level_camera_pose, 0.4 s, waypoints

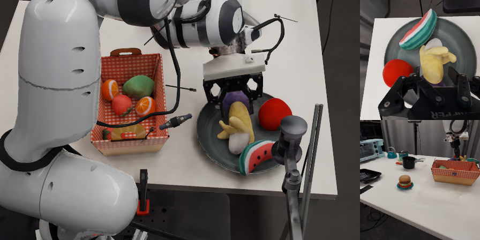R 139 1037 764, 18 90 -39, -98 18 -3, 66. Camera 1107, 0 81 58, 100 0 0
R535759441518590461402518497066

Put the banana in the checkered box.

R536762439520590462402520496066
